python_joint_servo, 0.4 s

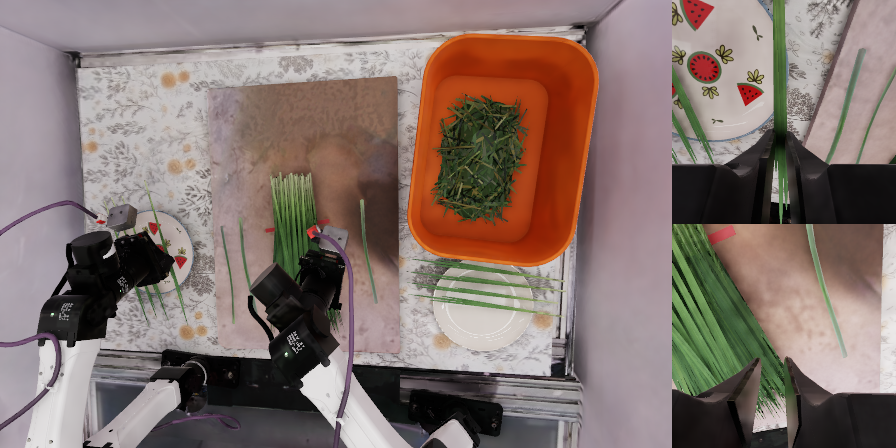R joints 47 116 105 -66 18 53, 305 -12 124, 38 -7 -92, -12 -99 2, 21. L joints 6 85 68 -53 -3 -12, 294 342 117, 31 9 -95, 33 -95 2, 6. Camera 477 -119 872, -10 14 -99, 9 -98 -15
right.servo_j([0.825, 2.024, 1.841, -1.158, 0.322, 0.918])
right.gripper.move(0.021)
left.servo_j([0.112, 1.491, 1.184, -0.934, -0.056, -0.206])
left.gripper.move(0.006)

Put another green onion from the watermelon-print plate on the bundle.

right.servo_j([0.589, 1.656, 1.414, -1.174, 0.403, 1.377])
right.gripper.move(0.022)
left.servo_j([-0.345, 1.629, 1.378, -1.038, -0.180, -0.651])
left.gripper.move(0.005)
